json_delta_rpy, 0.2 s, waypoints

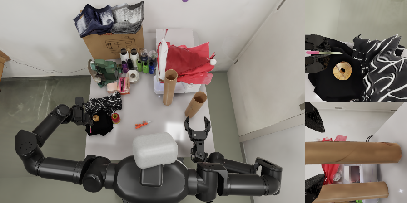R 366 -253 224, 98 0 -20, 0 100 0, 92. L 299 449 55, 0 0 -100, 23 -97 0, 5. Camera 42 -3 1337, 33 2 -94, 7 -100 0

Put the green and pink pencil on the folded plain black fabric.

{"right": {"position": {"x": 0.8, "y": 0.6, "z": 0.2}, "rotation": {"roll": 0.1, "pitch": 0.2, "yaw": 0.1}}, "left": {"position": {"x": 0.1, "y": -2.0, "z": 2.0}, "rotation": {"roll": 0.2, "pitch": -0.1, "yaw": -0.1}, "grip": 0.19}}
